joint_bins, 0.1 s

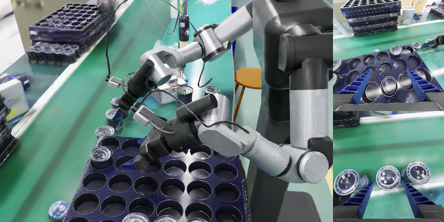R joints -61 -13 42 -58 -11 68 -29, 582 -78 74, 63 -10 -77, -17 -99 -1, 82. L joints -4 30 23 -126 47 73 102, 446 319 220, 80 -22 -56, -28 -96 -3, 103. Camera 295 987 838, 6 -82 -57, -100 -8 0

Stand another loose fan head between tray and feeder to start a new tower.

124 133 128 148 128 115 127 200 128 128 128 128 128 128 128 255
